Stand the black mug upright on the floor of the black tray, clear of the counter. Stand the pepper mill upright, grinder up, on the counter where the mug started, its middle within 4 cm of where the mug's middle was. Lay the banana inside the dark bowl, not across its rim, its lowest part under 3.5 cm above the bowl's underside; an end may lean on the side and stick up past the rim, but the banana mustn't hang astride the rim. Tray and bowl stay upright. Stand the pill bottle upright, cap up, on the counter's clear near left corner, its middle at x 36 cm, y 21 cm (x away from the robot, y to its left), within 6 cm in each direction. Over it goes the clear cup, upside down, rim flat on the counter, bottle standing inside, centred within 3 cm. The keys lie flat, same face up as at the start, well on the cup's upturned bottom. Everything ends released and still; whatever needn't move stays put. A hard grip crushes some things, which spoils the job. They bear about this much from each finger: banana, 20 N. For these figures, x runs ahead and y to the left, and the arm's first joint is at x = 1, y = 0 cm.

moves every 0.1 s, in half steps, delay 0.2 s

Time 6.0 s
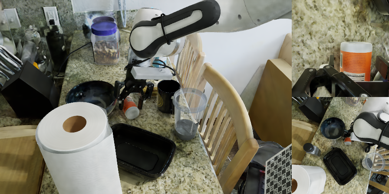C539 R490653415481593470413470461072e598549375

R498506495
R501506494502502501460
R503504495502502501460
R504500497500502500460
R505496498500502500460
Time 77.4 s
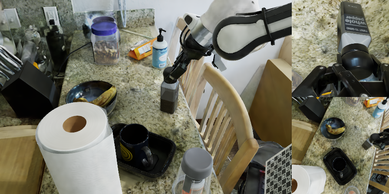C539 R524623424452587514473500404050e647535351

hold
hold
hold
R500500500500500500520
R500500500500500500520
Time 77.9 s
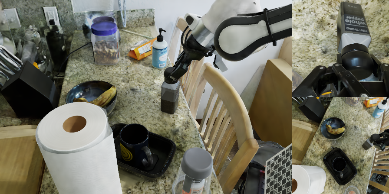C539 R524623424452587514473500404050e648535350

R500498500500500500520
R499496502500500500513
R504478497
R509460496
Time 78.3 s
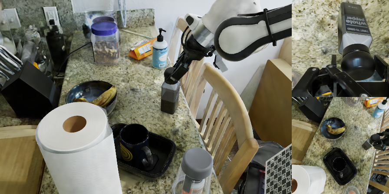C539 R525623424452587514472500404068e648535350

R511442492499500497500
R511432488498502495500
R482430479496506486500
R454436472493510480500
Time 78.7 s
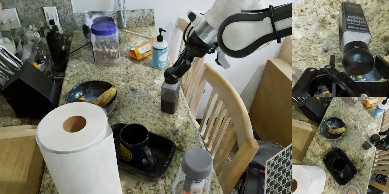C539 R526619424452587514472500404070e650535349

R425458467491512472484
R406480468490512469484
R398500477489512466487
R392520481489512466500
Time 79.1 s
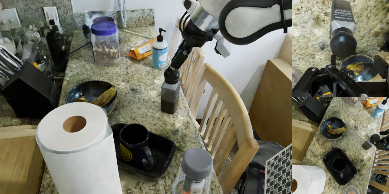C539 R523610418460591513468499405063e649535348

R392532481487514465500
R389538477486514467500
R391544473488512468500
R391548469489512471500
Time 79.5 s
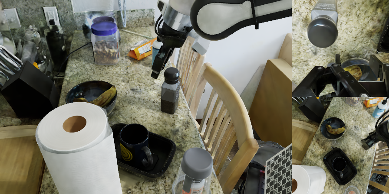C539 R512612412474596510462499407054e635534352

R394552468489512471500
R398556466489512471500
R400558467491512472500
R400558467490512474500
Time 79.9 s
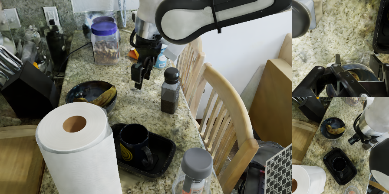C539 R500619407488599505456499410054e618537357

R400562465490512474500
R403564464490512474500
R404564462490512474500
R407564462490510476500
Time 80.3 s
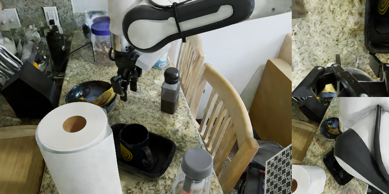C539 R490627402501600500450500413054e602543362

R413560463491510479500
R423554466491508483500
R433546469492506486500
R444536473492506489500
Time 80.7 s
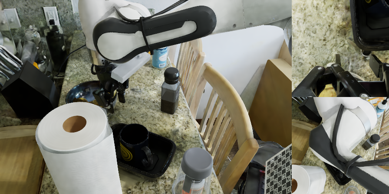C539 R480636398511599496446502416054e587553366

R453528474494504490500
R457524474493504492500
R463522472494502494500
R466524472494502494500
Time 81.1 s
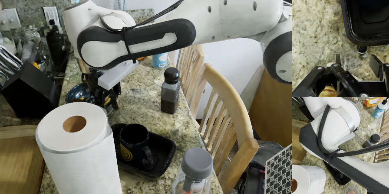C539 R475641396517598494444504418054e579561367

R470524472494502494500
R470524472494502494500
R472522473494502494500
R475518475493502496500
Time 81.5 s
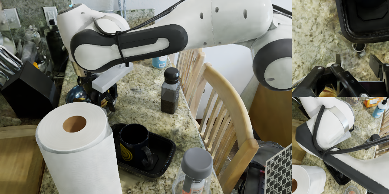C539 R473643396519598493443505418054e575566368

R480514475495502497500
R481512476
R484510475
R486508476
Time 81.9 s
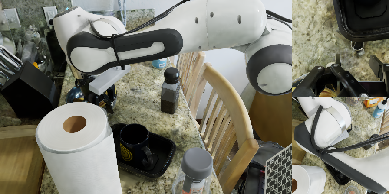C539 R471645395520598492442505419054e573569369

R484508480
R487504486
R491500495
R497496501
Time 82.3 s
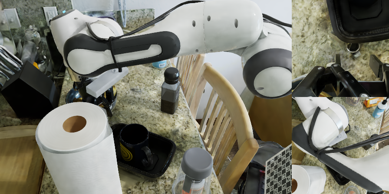C539 R470646393521597490442504419054e571571368

R501496503
R503496502
R503498502
R503500502
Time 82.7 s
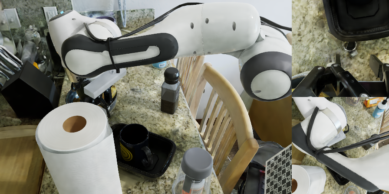C539 R469646392520597490442504419054e571572368

R503500502
R503500502
R504500500
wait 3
R514522492500496500500
R525544484500494500500
R525556484
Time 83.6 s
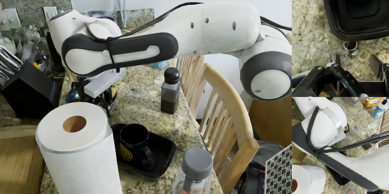C539 R469646392521597490442504419054e571572368

R523558488
R517542494
R510526499
R506510501501496503500
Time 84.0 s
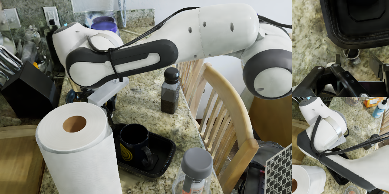C539 R472654390522597489442504419054e571571368

R503502502502496505500
R501500503502494505500
R502502501502494505500
R503502502501494503500
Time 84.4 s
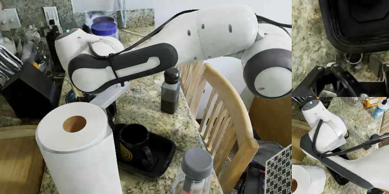C539 R472657390522597489442504419054e572570368

R503502502501494503500
R502500501501494503500
R502500501501494503500
R503500502501494503460
R503502502501494503460
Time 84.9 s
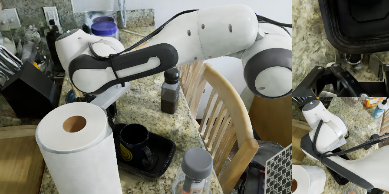C539 R472658390522597489442504419054e572570368

R503502504501496503460
R504504505501496503460
R498494508502498501468
R492484507502498501477
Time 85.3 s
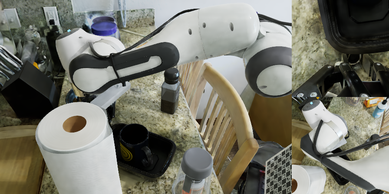C539 R472657390521597489443503418028e572569368

R483468506503498499477
R475452509503498499477
R477456508
R480468507
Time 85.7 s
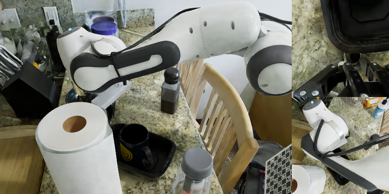C539 R472656390520597489444503417023e573569368

R484488507
R487498507
R489500508
R487500507
